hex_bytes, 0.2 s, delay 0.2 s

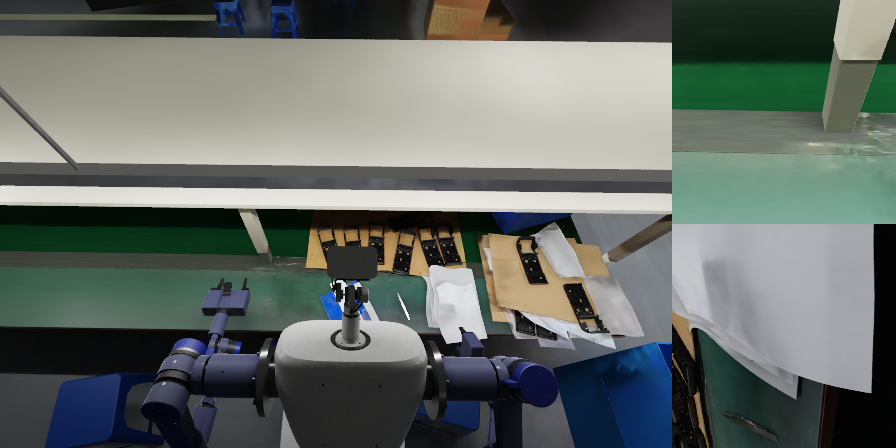R 486 1316 279, 1 68 73, 0 73 -68, 82. L -394 1204 474, 0 38 93, 100 0 0, 82. Camera 1398, 0 85 52, 100 0 0

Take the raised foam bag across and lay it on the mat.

80881580580480281810B800800800800800800000
